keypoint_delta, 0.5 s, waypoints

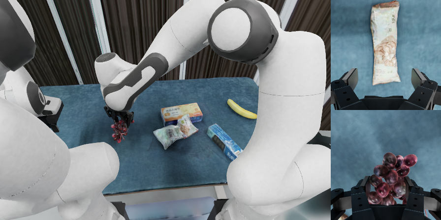R -196 647 572, 0 100 0, 92 0 -39, 45. L -451 619 467, 0 100 -1, 10 -1 -100, 74. Camera 749, 0 70 71, 100 0 0

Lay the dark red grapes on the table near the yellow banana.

R692467502529500503469500495 L624507527515500493486499511
